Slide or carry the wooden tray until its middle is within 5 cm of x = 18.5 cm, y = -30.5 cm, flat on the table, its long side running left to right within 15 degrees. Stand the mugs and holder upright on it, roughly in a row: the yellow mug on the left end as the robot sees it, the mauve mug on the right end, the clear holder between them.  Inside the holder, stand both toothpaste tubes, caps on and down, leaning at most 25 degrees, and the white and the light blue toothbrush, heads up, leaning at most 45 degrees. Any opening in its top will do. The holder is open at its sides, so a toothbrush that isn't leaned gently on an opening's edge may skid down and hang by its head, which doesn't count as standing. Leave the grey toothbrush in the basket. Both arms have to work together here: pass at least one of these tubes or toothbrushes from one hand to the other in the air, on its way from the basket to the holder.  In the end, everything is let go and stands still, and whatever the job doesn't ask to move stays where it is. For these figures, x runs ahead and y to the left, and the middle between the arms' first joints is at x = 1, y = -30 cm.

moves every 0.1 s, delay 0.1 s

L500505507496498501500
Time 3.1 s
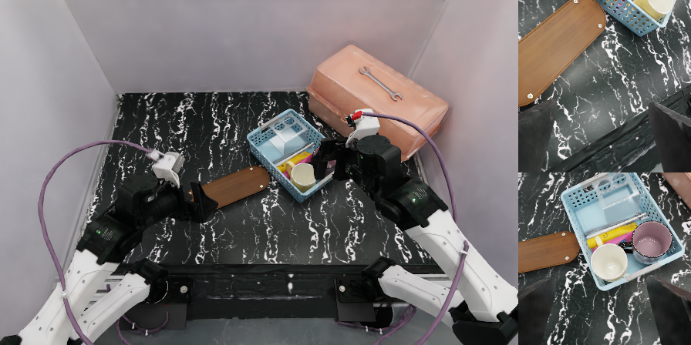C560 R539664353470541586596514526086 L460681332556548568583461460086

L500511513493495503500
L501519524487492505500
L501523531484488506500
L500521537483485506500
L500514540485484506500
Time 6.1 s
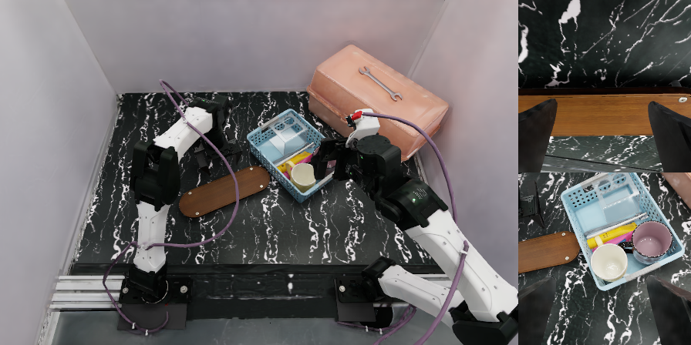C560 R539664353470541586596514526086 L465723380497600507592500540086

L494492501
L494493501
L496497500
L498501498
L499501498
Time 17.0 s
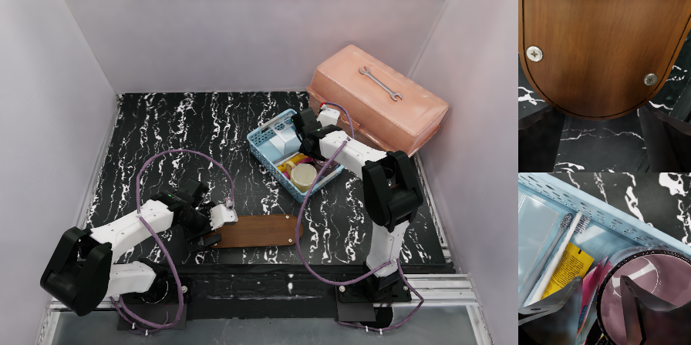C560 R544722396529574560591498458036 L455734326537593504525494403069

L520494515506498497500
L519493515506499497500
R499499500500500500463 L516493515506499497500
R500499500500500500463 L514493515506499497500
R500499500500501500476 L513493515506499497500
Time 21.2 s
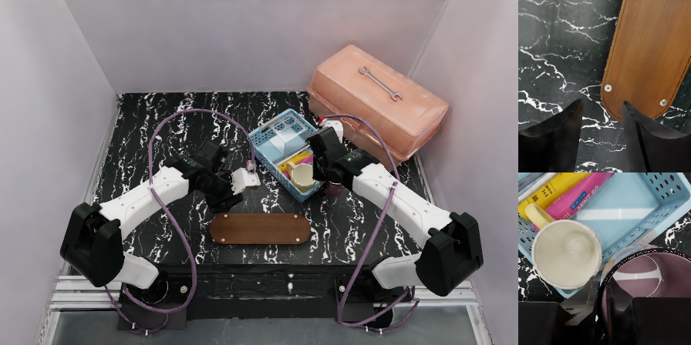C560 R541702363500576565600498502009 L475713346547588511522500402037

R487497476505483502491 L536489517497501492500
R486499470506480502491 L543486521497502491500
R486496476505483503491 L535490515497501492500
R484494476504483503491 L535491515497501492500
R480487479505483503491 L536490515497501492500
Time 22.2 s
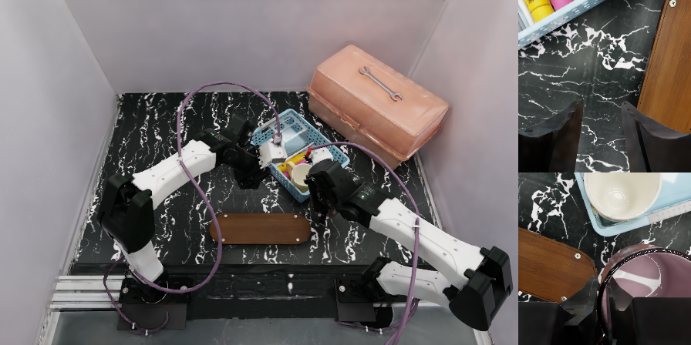C560 R533704342476575561593499538009 L497705361559580510518499402037

R474479480503486503491 L536492512497503492500
R471474482504486504491 L535493510496503493500
R467470484505486505491 L536493509496503493500
R459468480505484505491 L544489515497504492500
R465472485504487505491 L536494509496503493500
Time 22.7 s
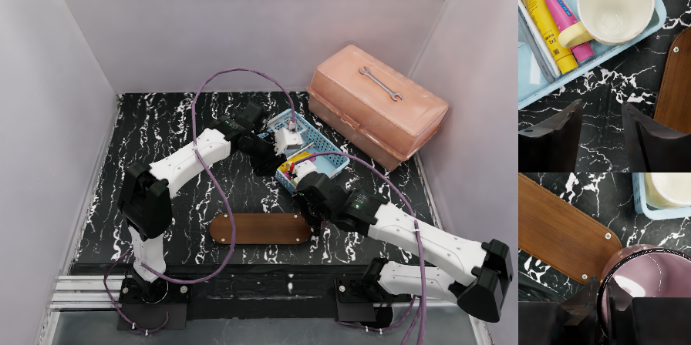C560 R524703331466578553583498555009 L510700369565575510514501401037

R475487492504492504491 L530498505495503495500
R484498497504496505491 L526499502495503495500
R485505498504496505491 L527496504495503495500
R485509498504496505491 L526498502495503495500
R485506500504497506491 L522500500495503497500
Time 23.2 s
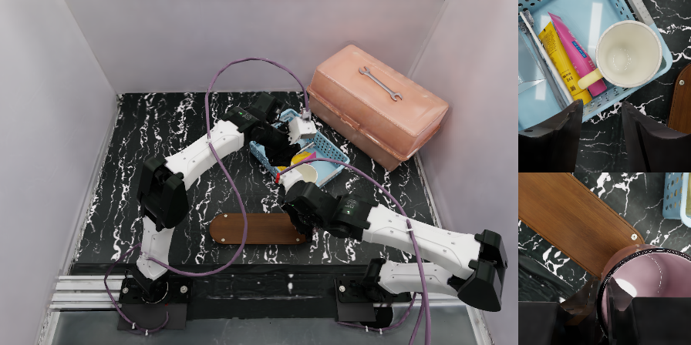C560 R518705327462579548577498564009 L520697375570571509511502401037

R483499502505497507491 L517503497494502498500
R483496504505498507491 L514504496494502498500
R484495504505498507491 L512504495494502498500
R486496504505499507491 L512504496495502498500
R488498503504499506491 L513503497495502498500
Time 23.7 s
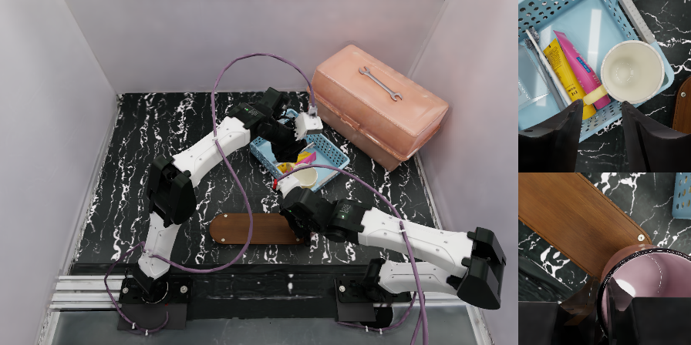C560 R517710326461579548576498565009 L524696377572569508510502400037

R488498503504499506491 L514504497495502498500
R488495504505499506491 L513505495495502498500
R487493504505499507491 L510506494495502499500
R487490504505499506491 L507506493494501499500
R487488504505499506491 L507505493495501499500
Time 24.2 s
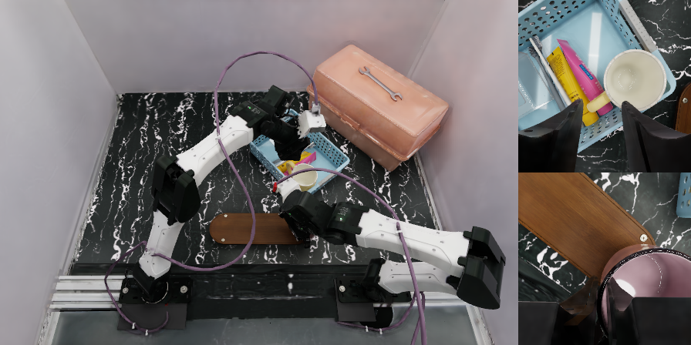C560 R518713326461579548576498565009 L527695378573568508509502400037

R488488504504499506491 L506506493495501499500
R488488504504499506491 L506506494495501499500
R490488505504500506491 L506506494495501499500
R492490504504500505491 L504505496496501499500
R495491503503500503491 L502502498
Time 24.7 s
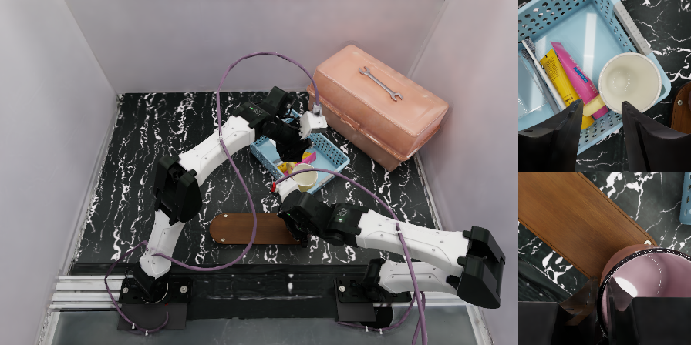C560 R515712326458577549575499566009 L528696376573568505508498400037

R498493502502500502491 L501498499
R500494502 L500497500
R500495502 L499497501
R500496502 L499498501
R500498502 L499498501
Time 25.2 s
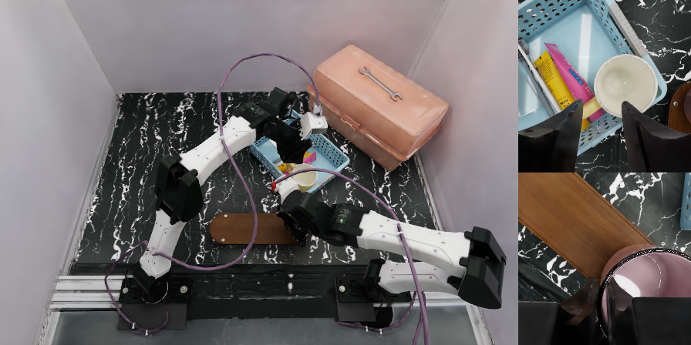C560 R514711326457575550575500566009 L529697376574568503508496400037

R500498501 L499498501
R500498501 L499498501
R500498501
R500498501
hold
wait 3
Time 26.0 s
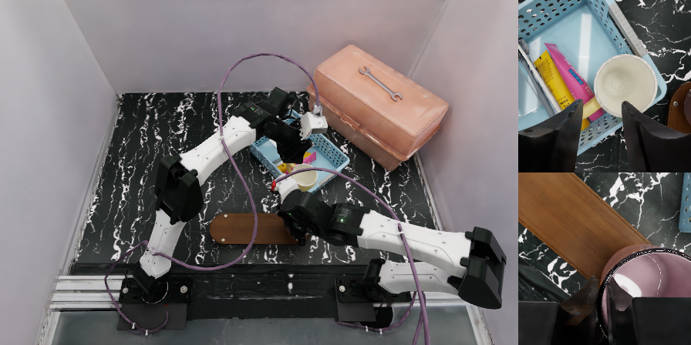C560 R514710327456575550575500566009 L529697376574568503508496400037

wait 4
R499506500
R497510500
R496512500
R496515500
R496517500
R497520500
R499520499
R500521498
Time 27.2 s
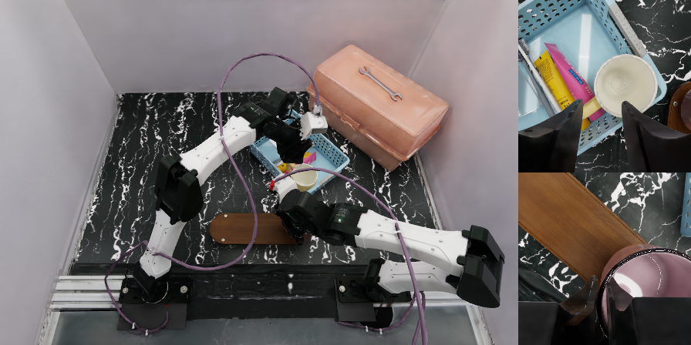C560 R513711327456574551575500566009 L529697376574568503508496400037

R500521498
R500519498
R501518497
R501516497
R501515497
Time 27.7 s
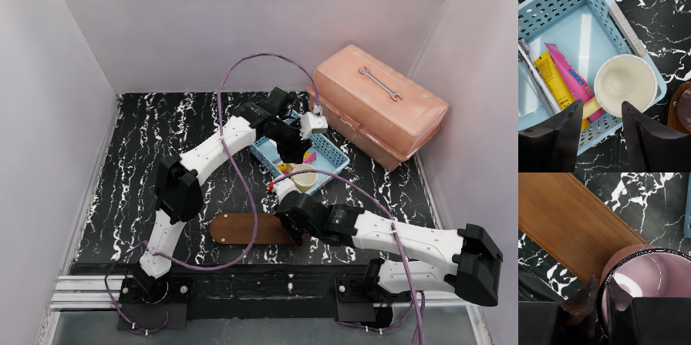C560 R512713328456574551575500566009 L529697376574568503508496400037

R502515497
R502515497
R502513497499501498527
R501508498499501499527
R499502499500501501525
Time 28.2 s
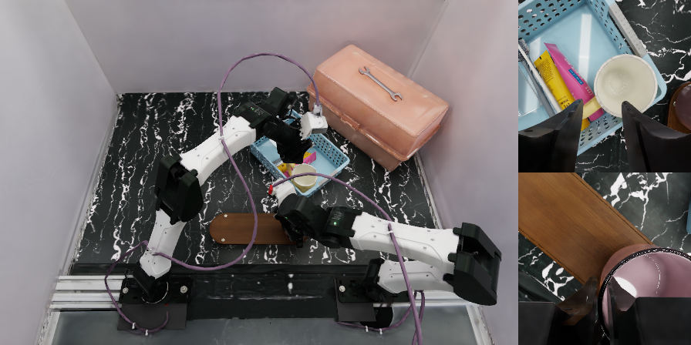C560 R513715327457574551575499566021 L529697376574568503508496400037

R502505497
R505507495497500498500
R505507495497500498500
R504505495497500498500
R504504496498499498500
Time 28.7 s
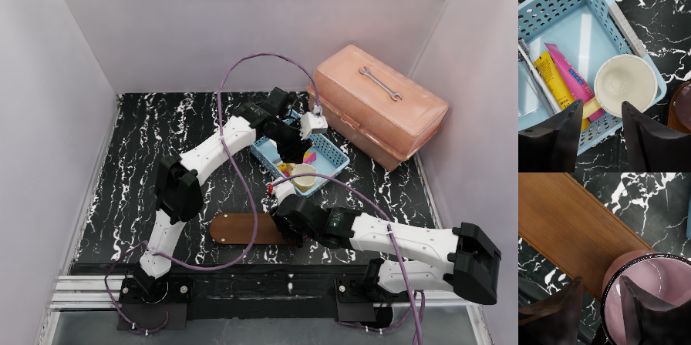C560 R512715328456573552576499565035 L529697376574568503508496400037

R503504496498499498500
R503503497
R502502497
R501502498
hold
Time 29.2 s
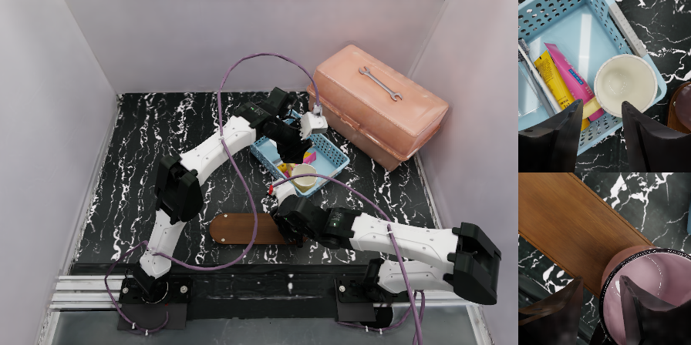C560 R513716327457574551576499565035 L529697376574568503508496400037

hold
hold
hold
hold
R500486501 L506505502501501497500
R501473501 L513511503501502495500
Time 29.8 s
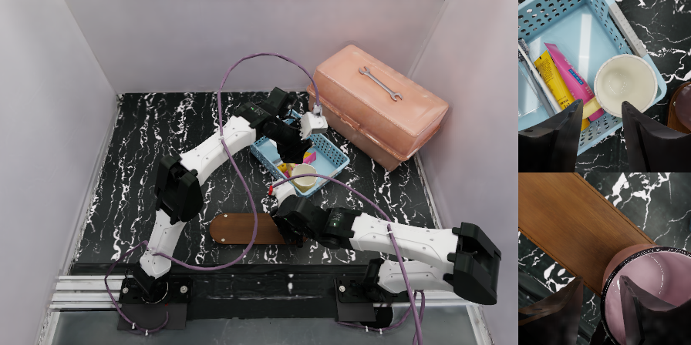C560 R513716327457575550575500566035 L529697376574568503508496400037

R509463509501501502500 L518516505502503492500
R514453518503501506500 L521523505500504491500
R520455523504501507500 L522526502499505491500
R528464527505501507500 L521522501499505492500
R528471527506499506500 L519524500498505493500
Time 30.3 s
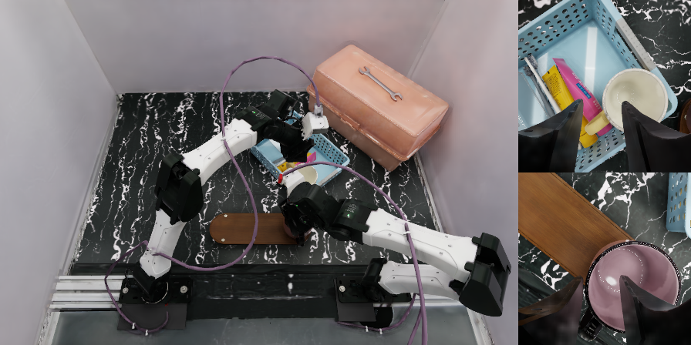C560 R518707331456574551577502563035 L533698378579562505506501400037

R531474530506499507500 L516528499496504495500
R522481522506497505500 L513530497495504497500
R522484521505496505500 L510532496494503499500
R522486520505495505500 L508533495493503501500
R527484525505496506500 L506535494493502502500
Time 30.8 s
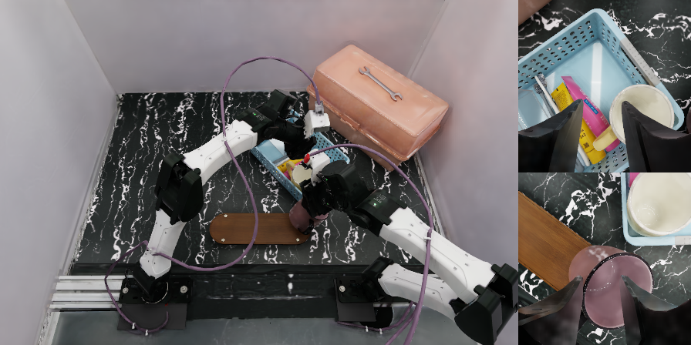C560 R530700341453568556580505560035 L536696380583556506504504400037

R521485521506497505500 L506535494493502502500
R516484520506495506500 L505534494493502502500
R515482523507494506500 L505531494493502502500
R521479531507495508500 L503522495495501502500
R516479528508496506500 L502507496
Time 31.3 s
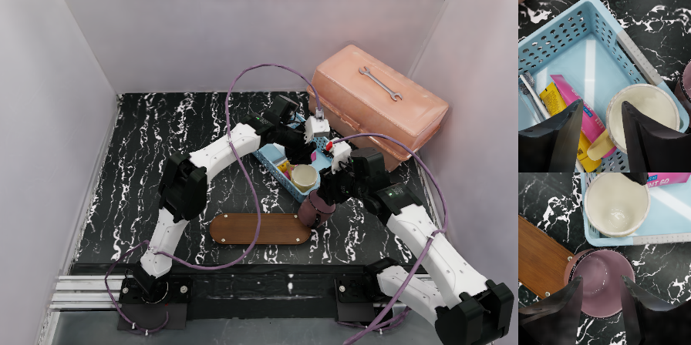C560 R542699349452565558582509557035 L537704379582558501502499400037

R510474532509494506500 L502496498
R508468537511494506500 L501491500
R513466546511496506500 L500492501
R512471539511498505500 L499493501
R508473539510497503500 L499493501
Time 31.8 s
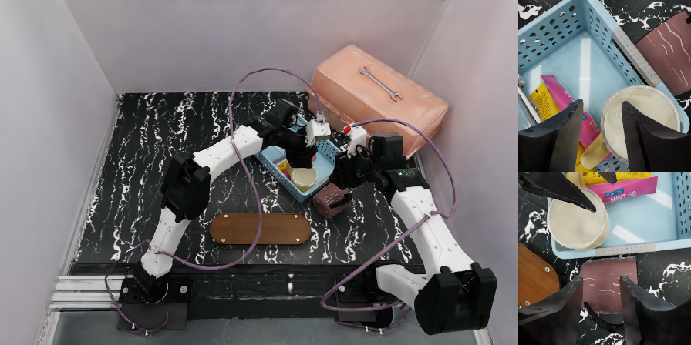C560 R550697360450563559582514555035 L538706378582558500502497400037

R505473542510497502500 L499493501
R508470552509498502500 L499493501
R508474543509499501500 L499494501
R505476543508499500500 L499494501
R502477544508500499500 L499494501
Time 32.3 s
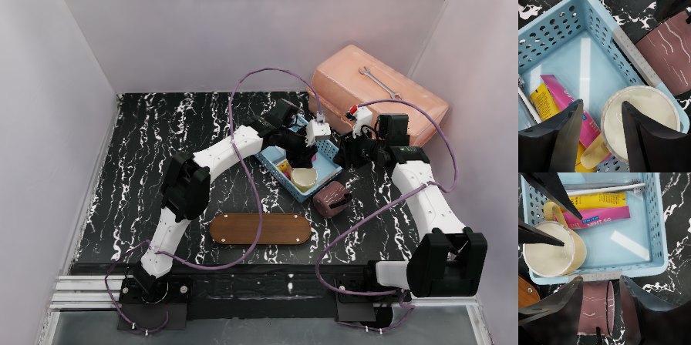C560 R554694373450562561583514554035 L538706378582558500502497400037

R502475553507501498500 L499494501
R502480543506501498500 L499494501
R501482543505502497500 L499494501
R499483544504503496500 L499495501
R496482552503503494500 L499496501
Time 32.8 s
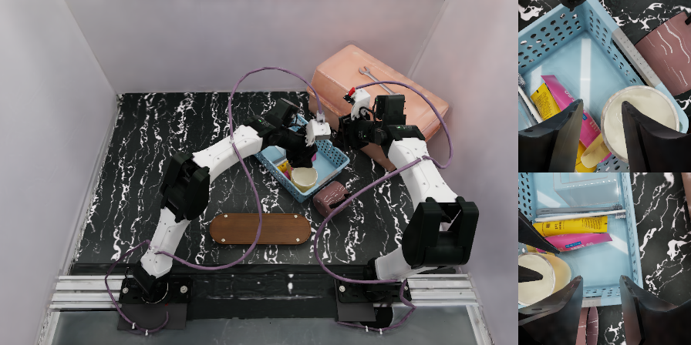C560 R554692387452562562584512553035 L538706378582558500502498400037

R495487540502503495500
R494491537500504495500
R495491536499504495500
R493487545500505494500
R494490536500504495500
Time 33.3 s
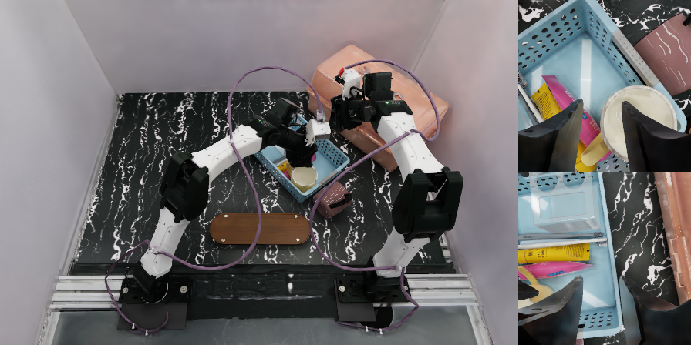C560 R552690403457565562585507552035 L537705378582557500502498400037

R495494529499505495500
R497493524498505496500
R497489527499504496500
R496490525500504497500
R497494518499503497500
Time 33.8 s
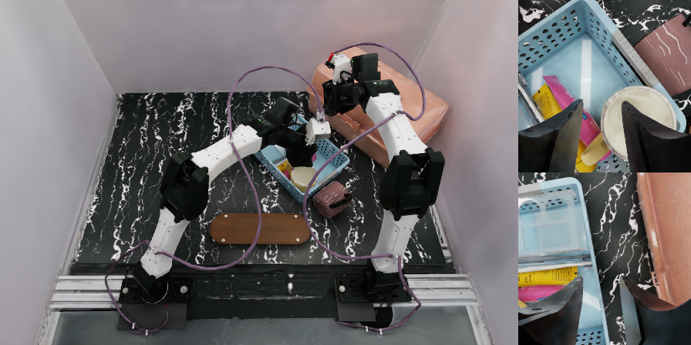C560 R550690416463569562587503549035 L537704378582557500502498400037

R497495513499503498500
R497493512
R498491512
R498491512501502499500
R497490512
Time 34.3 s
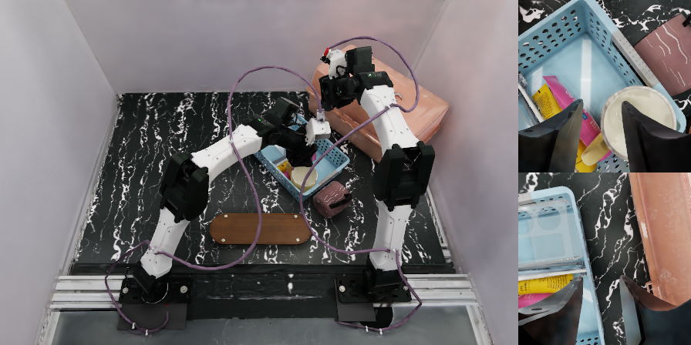C560 R549691420465571561588502548035 L537704378582557500502498400037

R497491512501502499500
R497492508
R498492506
R499493503
R499491503
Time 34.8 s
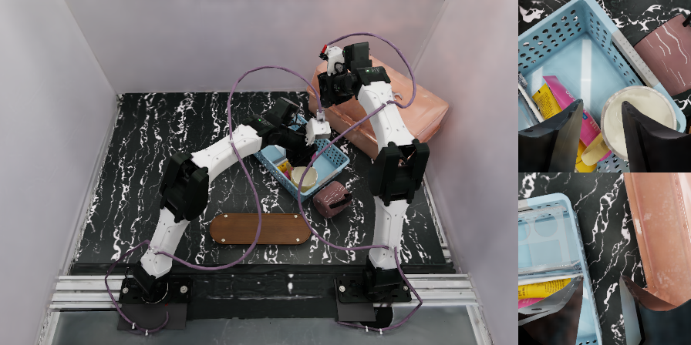C560 R549691423467572560588501547035 L537704378582557500502498400037

R498491504
R498490505
R498491504
R498494503
hold
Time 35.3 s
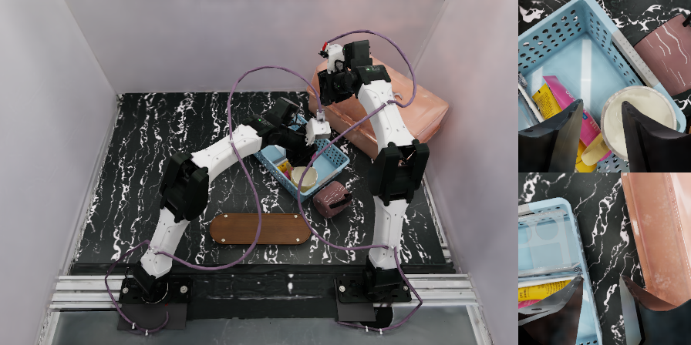C560 R548689423467571562589501546035 L537704378582557500502498400037

hold
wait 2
L502511499
L503518498
L503520498
L502526497
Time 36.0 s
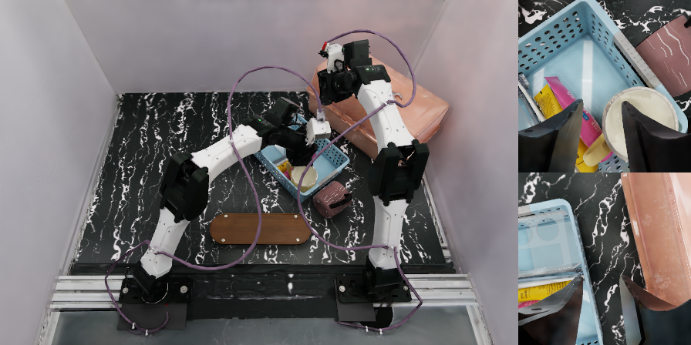C560 R548689423467571562589501546035 L538705379582557501502499400037

L502527496
L502527496
L502525496
L502523496
L502523496
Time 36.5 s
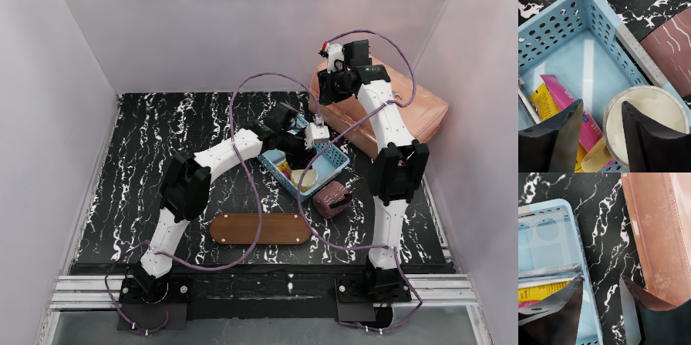C560 R548689423467571562589501546035 L538709379582557502502499400037

L502525496
L501527495
L501526495
L501525495497501501500
L501523495497501501500
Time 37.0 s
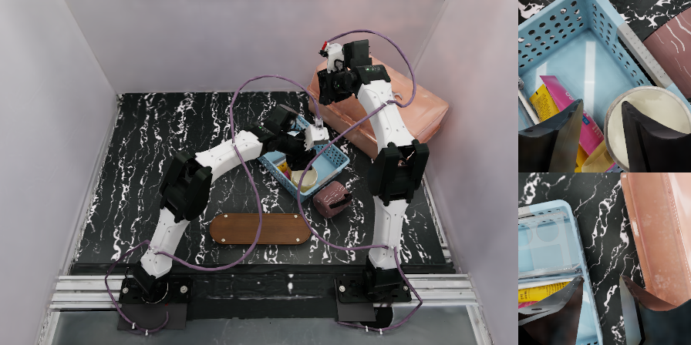C560 R548689424467571562589501546035 L538711379583556502502500400037

L501522495497501501500
L501522495497501502500
L501522494497501502500
L500521494497501502500
L500518495497500502464
